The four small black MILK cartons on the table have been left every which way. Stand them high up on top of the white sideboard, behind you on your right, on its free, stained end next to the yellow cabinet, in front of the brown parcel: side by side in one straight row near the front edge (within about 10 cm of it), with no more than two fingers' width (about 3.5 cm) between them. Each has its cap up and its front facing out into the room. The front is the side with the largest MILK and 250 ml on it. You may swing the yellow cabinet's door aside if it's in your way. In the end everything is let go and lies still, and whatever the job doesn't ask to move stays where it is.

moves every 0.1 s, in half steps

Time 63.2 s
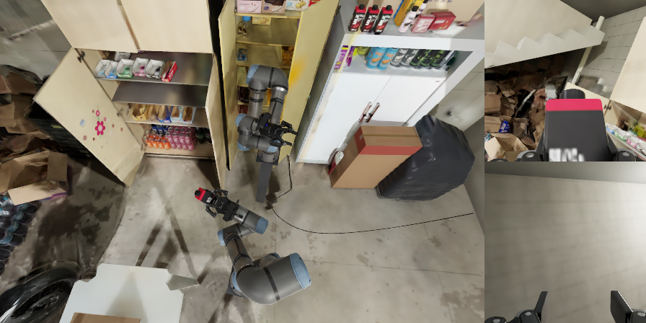C560 R565733413579479442445519419061 L460765361413485547548460578050

R298548406509574482500 L689358569518554525490
R298548413507570481500 L690358568518552525490
R298548417507566481500 L690358568518552525490
R311546425505560482500 L684362564517550523490
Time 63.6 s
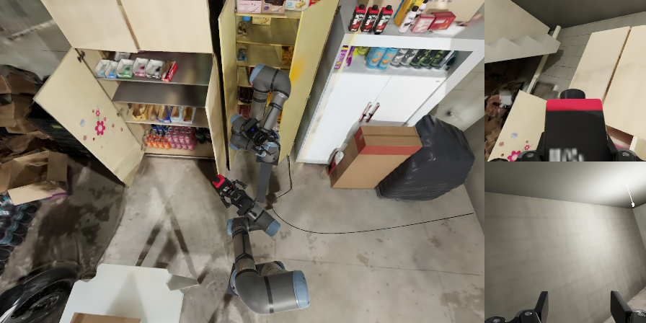C560 R541739402557477421425526439061 L483747370427472563568461562050

R323544432503554483500 L676370561515546522490
R350538444502544486500 L655388554513540518490
R372532453503536488500 L634402546512534516490
R404524465502526490500 L605426535509526514490
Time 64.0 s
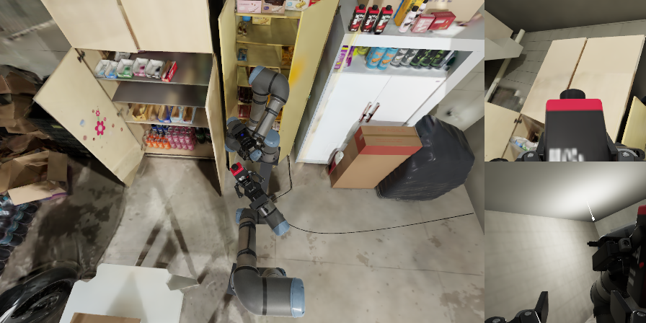C560 R522744395538475411417532455061 L502733377442463572581464546050

R428516474501520493500 L579444527507520510490
R450512483500514496500 L558460520505514506490
R464508488499510498500 L540472515503510505490
R477504493499506498500 L527482510502508504490
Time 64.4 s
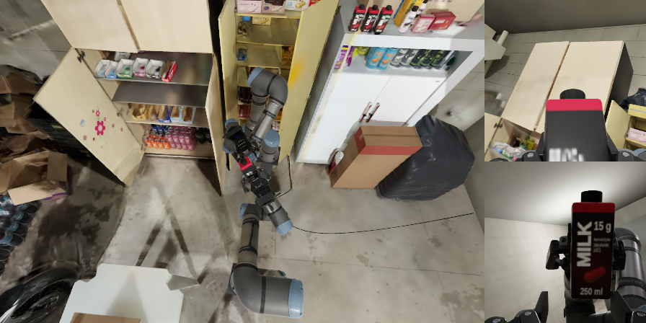C560 R515745392532475409415534460061 L509728379448460575585465540050

R487502495 L516490506
R493500499 L509496505
L505498502
hold
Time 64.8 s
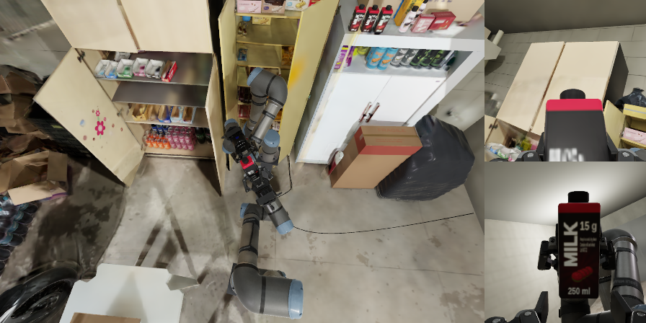C560 R513746391531474408414534462061 L511727380450459576586466538050

hold
R501498493500500500519
R503496488500500500519
R506492471503500501519
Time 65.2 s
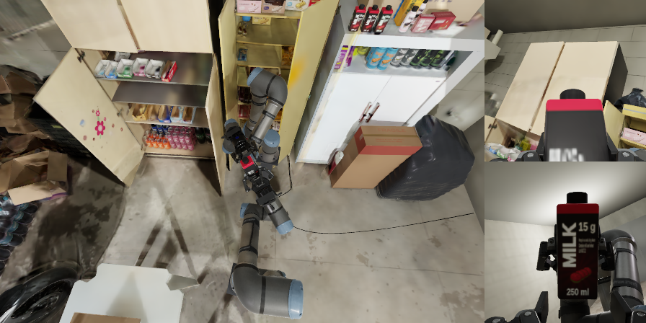C560 R513745391531474408414535462066 L511727380450459576586466538050

R510490456503500501519
R516484440503498501511
R522480428
R525480425
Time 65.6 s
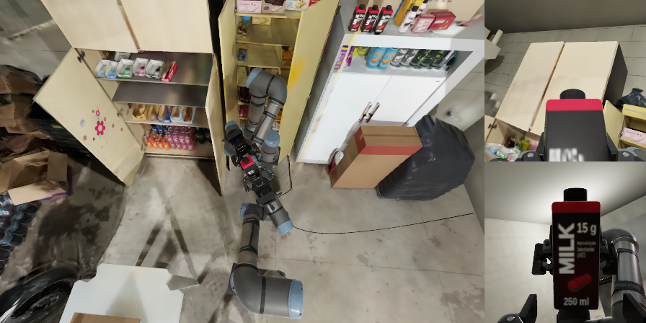C560 R514744386531475408414535462081 L511727380450459576586466538050

R525480426
R523484436
R519486447
R515490462
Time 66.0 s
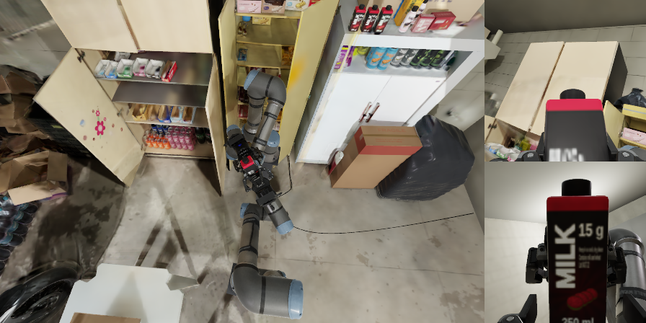C560 R517741377531475408414535461081 L511727380450459576586466538050

R511494471
R509496481
R507498486
R505498491
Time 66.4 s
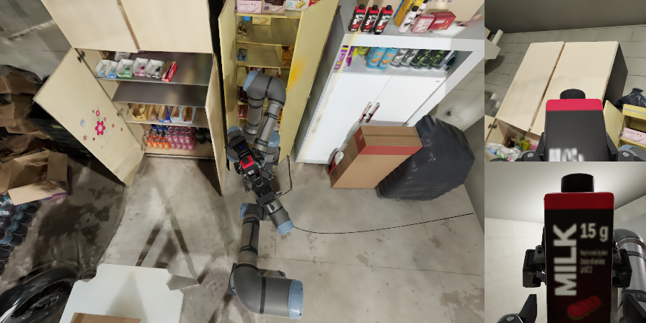C560 R518741374531475408414535461081 L511727380450459576586466538050

R504500494
R503500497
hold
hold
R502500499503500501460
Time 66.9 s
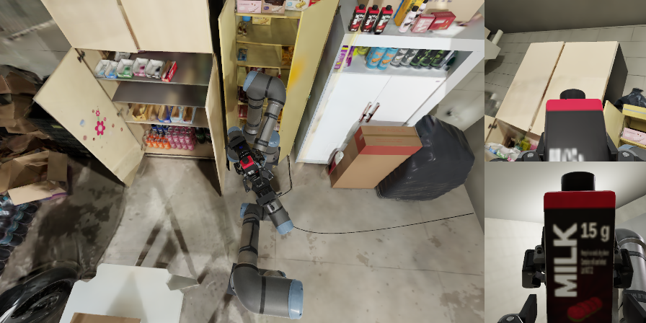C560 R518741373531475408414535461081 L511727380450459576586466538050

R502500499503500501460
R502500499500500500460
hold
R500498500500500500460
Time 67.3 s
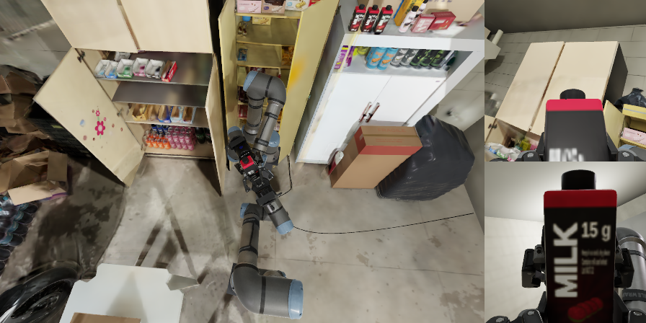C560 R519741373531476408414535462054 L511727380450459576586466538050

R500500500500500500460
R498500501500500500460
R498500501500500500460
R498500501500500500460 L501500502500500500529
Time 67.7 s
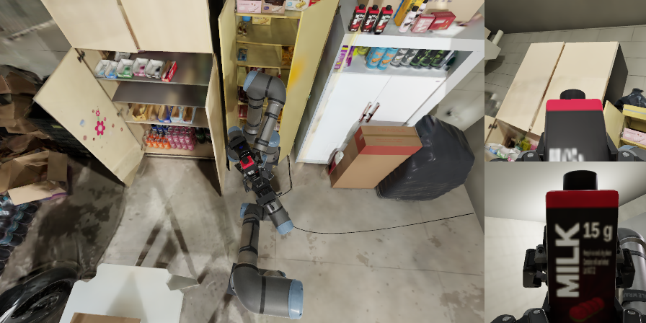C560 R519741373532476408414535462051 L511727380450459576586466538050

L501500502500500500529
R498506519500500496490 L505504496500500500529
R498510534500498491490 L508506490500500500529
R512518574501492484490 L519514474500500500529
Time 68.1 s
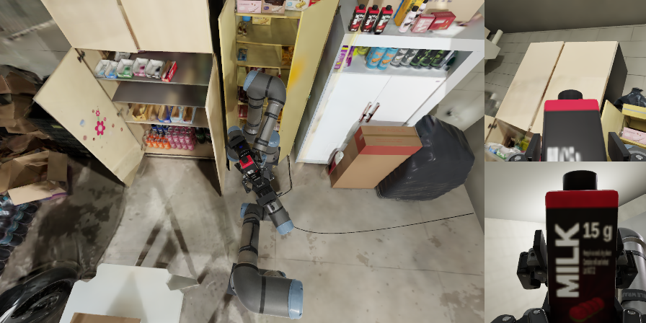C560 R518741375531475408415536461051 L512727380450459576586466538072

R532526607503486479490 L525520460500500500514
R579520631502472481490 L537530441
R620514645501460484490 L548536427
R663500642500446496490 L551540419
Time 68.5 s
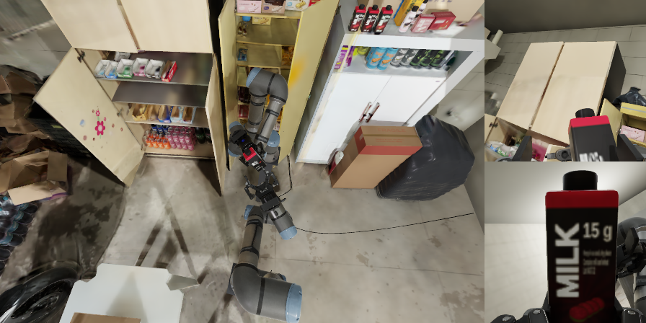C560 R526743389538473412422543453051 L516730374450459576586466538079

R690488634497436503490 L552544416
R710476625495428513490 L545542426
R718468619491422519490 L540538433
R721460620487418524490 L531530448
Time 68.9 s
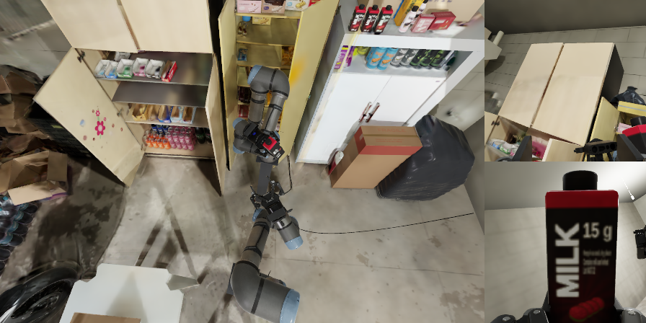C560 R550741404563474427437539432051 L522735365450459576586466538079

R721454620483416525490 L524524458
R716446629479412525490 L516518468
R711444636476410524490 L513514476
R704442645474404521490 L508510483
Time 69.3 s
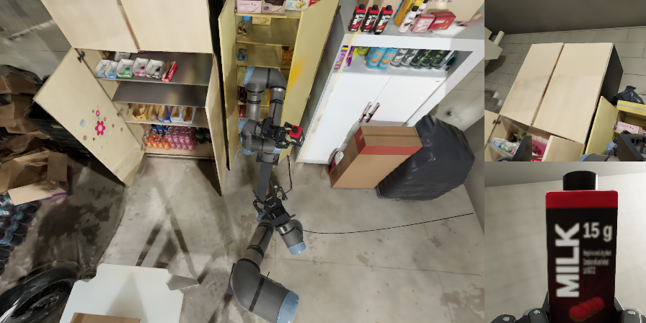C560 R577735418587477456463528411051 L524737360450459576586466538079

R699442652473400517490 L505508487
R691442660474396514490 L502504490
R688442666476394509490 L501504493
R681444672477394506490 L500502496
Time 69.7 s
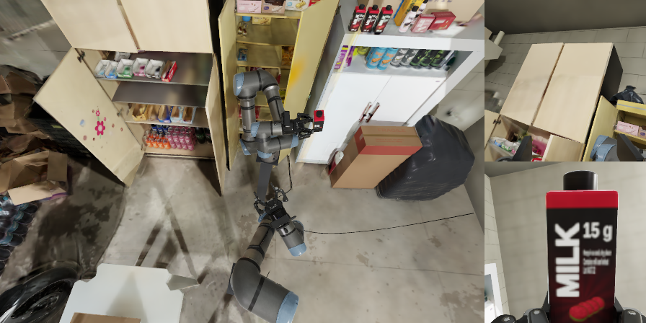C560 R601728436598481499502516401051 L525738359450459576586466538079

R678444675480394505490
R676446679484396503490
R674448679486398502490
R669452684488404503490
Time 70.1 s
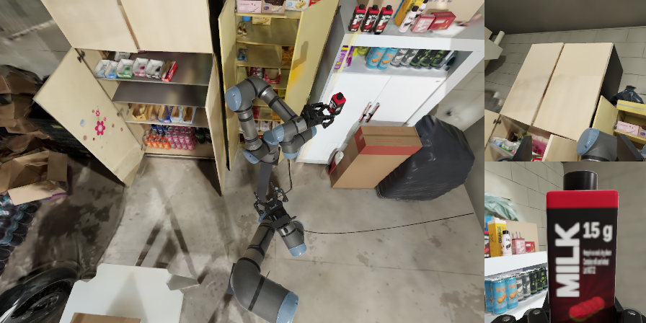C560 R620722454591484537539510408051 L525738359450459576586466538079

R666454687490410502490
R662456692490416502490
R658458693490420502490
R655460697490426502490
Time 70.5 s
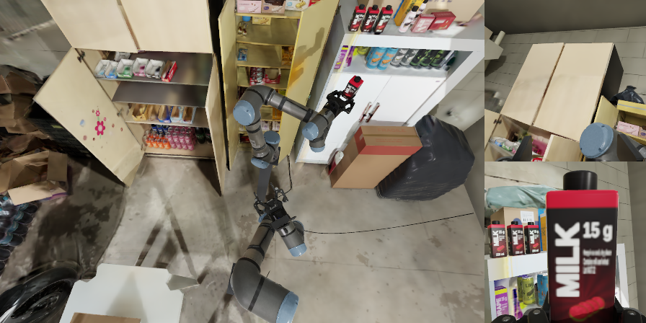C560 R640716476572487569570507429051 L525738359450459576586466538079

R652460699490430502490
R648460700492436502490
R646462701491440500490
R648462700491446500490
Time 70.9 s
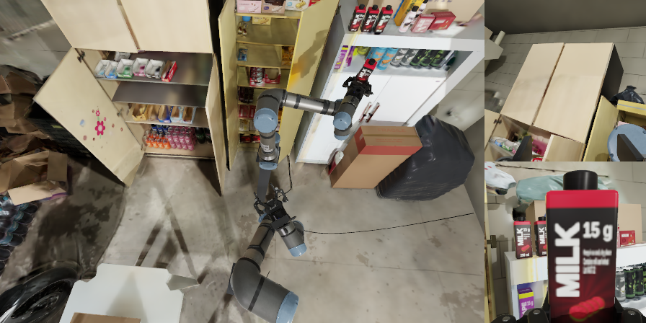C560 R661710502547491588589505454051 L525738359450459576586466538079

R648462700491450500490
R652462699490454498490
R653462696490458498490
R655462695490462498490
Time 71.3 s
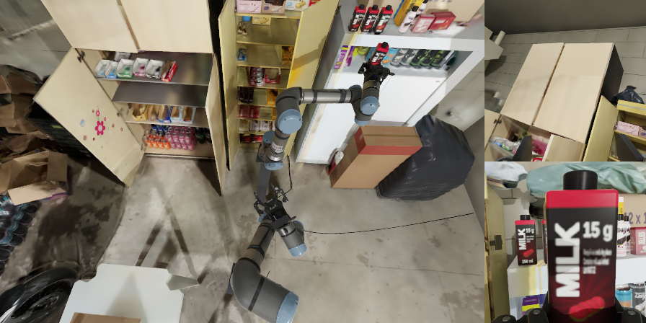C560 R680706525528495596596504472051 L525738359450459576586466538079

R656464692492466497490
R657466692492470497490
R657468690495474498490
R650472684495478498490
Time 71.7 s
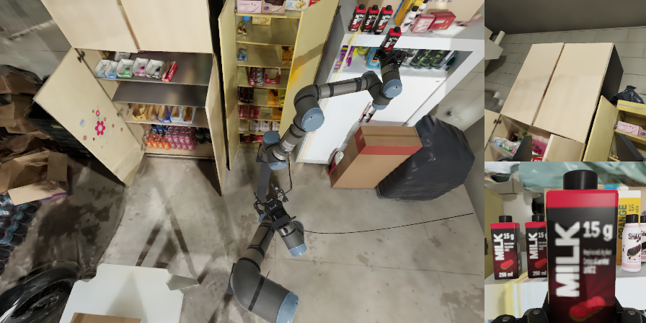C560 R697701545517497599599502483051 L525738359450459576586466538079

R642474677495482498490
R621480656495488498490
R603484635497492497490
R576490606497496497490
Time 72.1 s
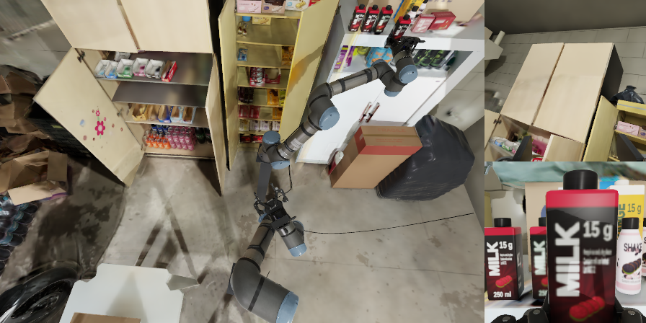C560 R715698567510499600600501490051 L525738359450459576586466538079

R556494582
R536496558
R524498542
R514500526
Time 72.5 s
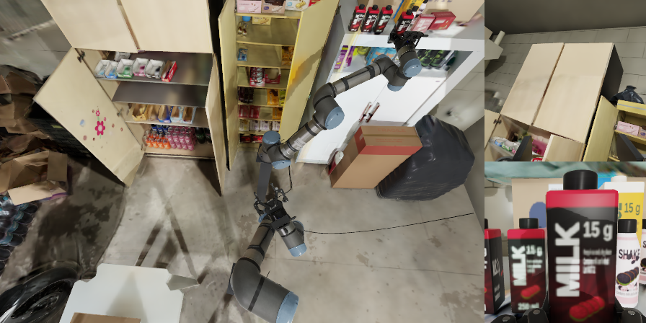C560 R720697574509500600600500491051 L525738359450459576586466538079

R508500518
R505502511
R502502508
R500502504
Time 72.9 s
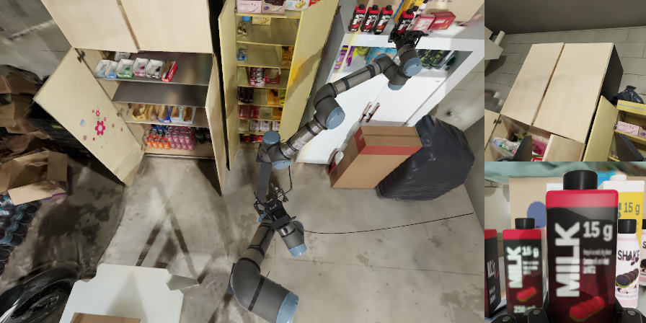C560 R721697576509500600600500491051 L525738359450459576586466538079

R500502504
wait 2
R502504510
R501504517
R503508536
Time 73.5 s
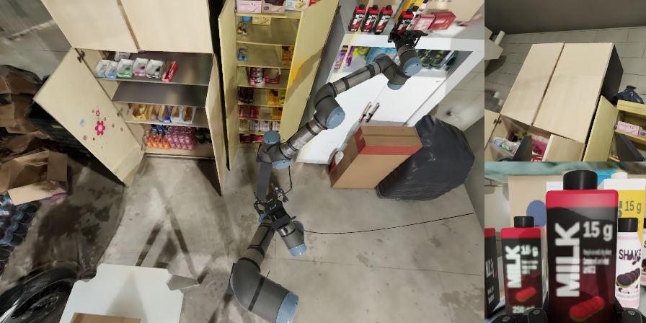C560 R721698577509500600600500491051 L525738359450459576586466538079

R505510553
R507514576
R508516593
R508518598
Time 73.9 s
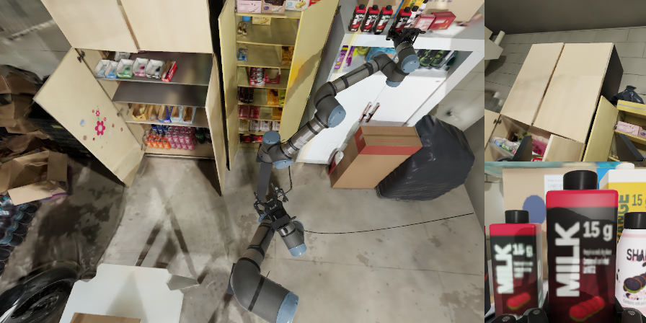C560 R722699584509500600600500491051 L525738359450459576586466538079

R507518596
R507522576
R505526557
R503526536
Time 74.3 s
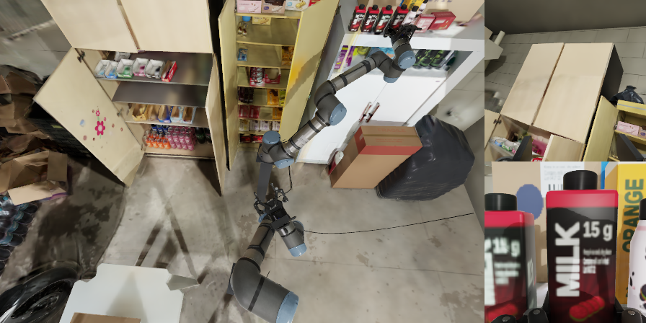C560 R723702595509500600600500491051 L525738359450459576586466538079

R501524522
R501520511
R501516506
R500508500
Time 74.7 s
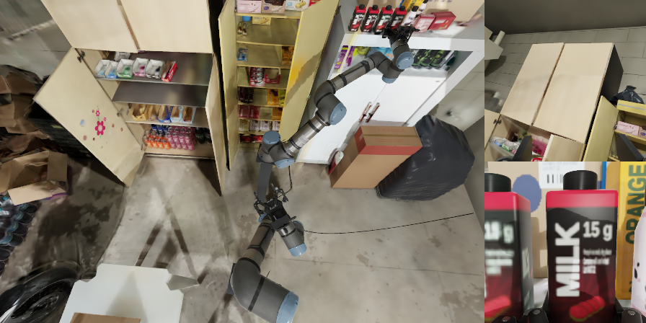C560 R723705598509500600600500491051 L525738359450459576586466538079

hold
hold
hold
R499500498498498501514
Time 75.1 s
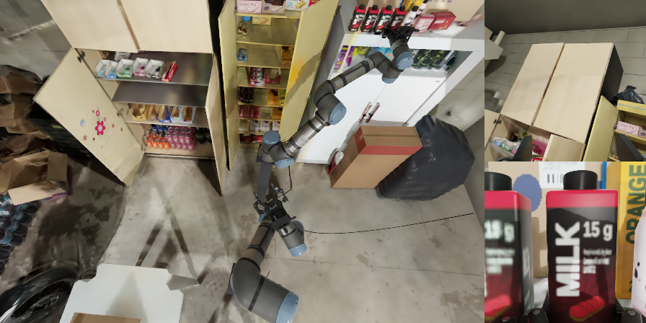C560 R723705598509500600600500491051 L525738359450459576586466538079

R499500498498498501511
R499502498498498501511
R499502498500498500511
R499500498500500500511
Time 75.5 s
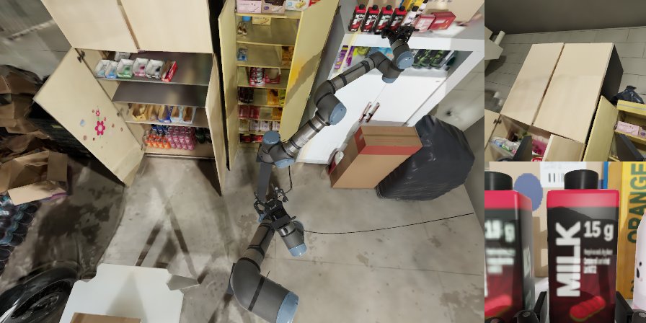C560 R723705598509501600600500491063 L525738359450459576586466538079

hold
hold
hold
R499500489
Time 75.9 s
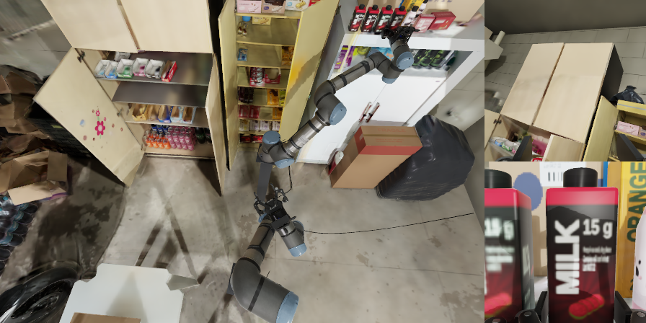C560 R723706598508501600600500492061 L525738359450459576586466538079

R497498479
R495498456
R491498438
R486498412
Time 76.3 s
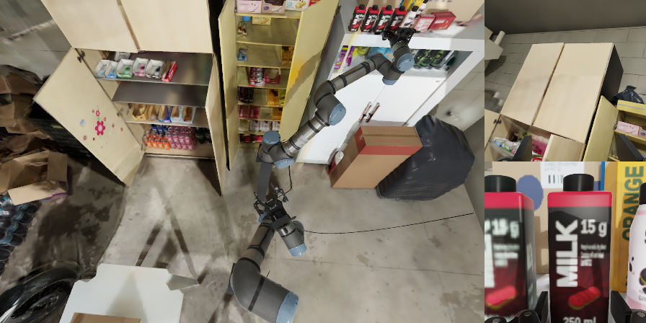C560 R723706593509501600600500491061 L525738359450459576586466538079

R482498394
R477498389
R475498390
R474498406
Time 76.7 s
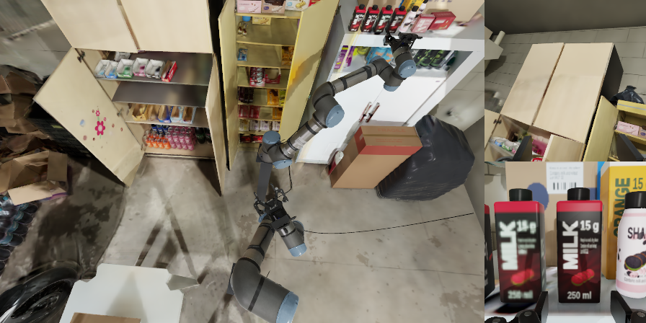C560 R720705580509501600600500491061 L525738359450459576586466538079

R475498421
R478500442
R481500458
R487500471
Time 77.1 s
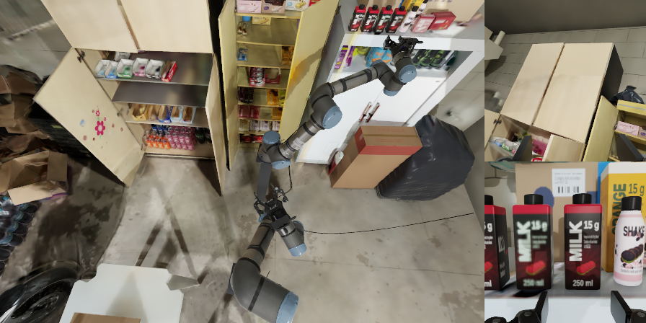C560 R718705572509501600600500491061 L525738359450459576586466538079

R489498481
R492498488
R495498494
R497498497
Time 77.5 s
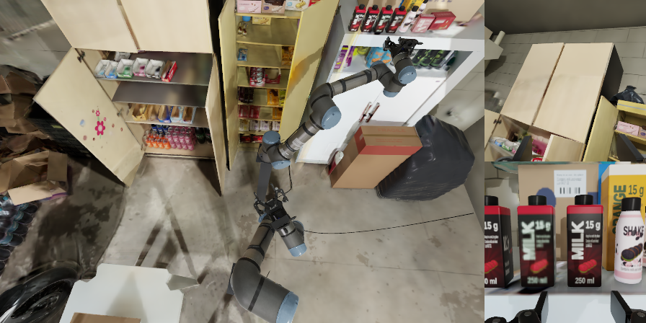C560 R717705570509501600600500491061 L525738359450459576586466538079

hold
hold
hold
hold
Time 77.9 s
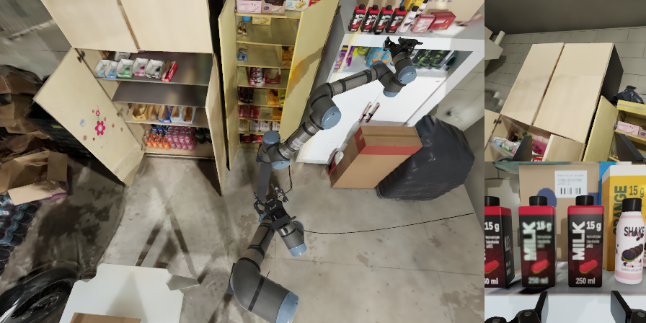C560 R717705570509501600600500491061 L525738359450459576586466538079

hold
hold
hold
hold
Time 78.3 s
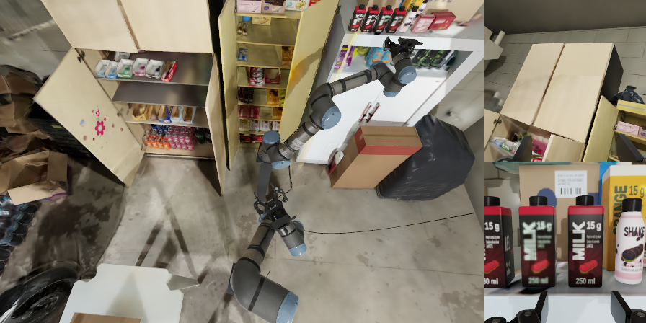C560 R717705570509501600600500491061 L525738359450459576586466538079

hold
hold
hold
hold
